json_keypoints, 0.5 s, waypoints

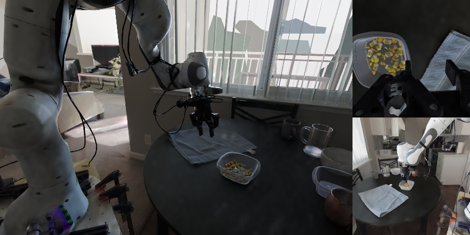R 577 1 176, 6 -23 -97, -27 93 -24, 54. Camera 62 -544 570, 50 77 -39, 84 -54 1
{"arm": {"points": [569.8, 28.6, 292.9, 586.8, -33.9, 185.4, 566.9, 35.1, 167.5]}}

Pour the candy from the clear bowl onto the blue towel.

{"arm": {"points": [632.1, 2.0, 260.1, 654.0, -57.4, 152.1, 629.3, 7.2, 135.1]}}
